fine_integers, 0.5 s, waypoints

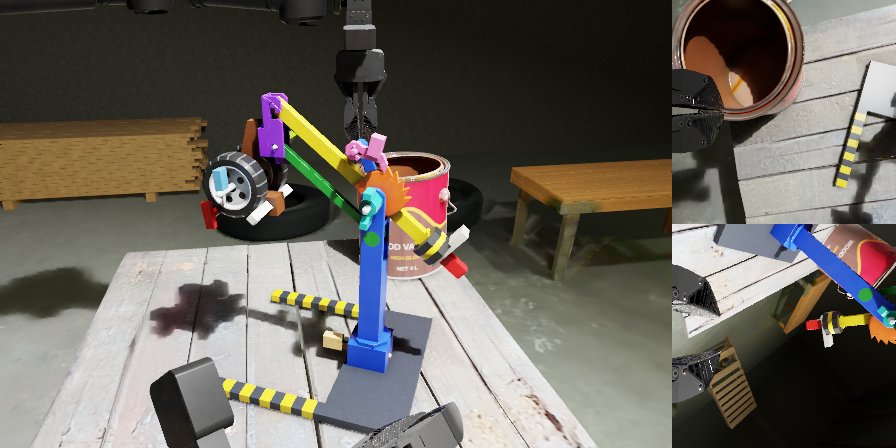R 567 -283 133, 80 59 -12, 48 -51 71, 33. L 620 263 227, 3 -2 -100, -98 22 -3, 0. Camera 424 -588 467, 16 90 -41, 99 -17 0
56695,-28325,13323,17092,14890,20114,3319,62001,26337,22678,-19563,24408,-530,0

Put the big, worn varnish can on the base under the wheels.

56688,-28329,13325,17086,14895,20108,3424,61749,26249,17153,-19515,24417,-572,4970
